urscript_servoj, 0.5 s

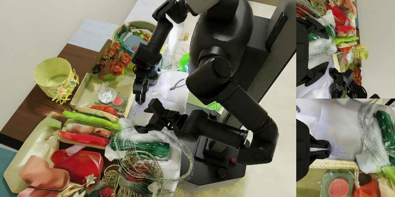R joints -60 -13 103 -85 -26 48 28, 325 58 16, -5 26 -96, 98 21 1, 1. L joints 60 13 5 -143 10 25 1, 263 233 173, 80 -11 -59, -15 -99 -1, 92. Camera 14 756 1264, 19 -50 -84, -94 -35 0
servoj([-1.0446, -0.2260, 1.7995, -1.4815, -0.4622, 0.8405, 0.4921]) # right
rq_move(252) # right
servoj([1.0441, 0.2339, 0.0798, -2.4979, 0.1813, 0.4433, 0.0157]) # left
rq_move(0) # left

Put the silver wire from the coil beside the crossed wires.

servoj([-1.0433, -0.2283, 1.7978, -1.4856, -0.4598, 0.8453, 0.4929]) # right
rq_move(205) # right
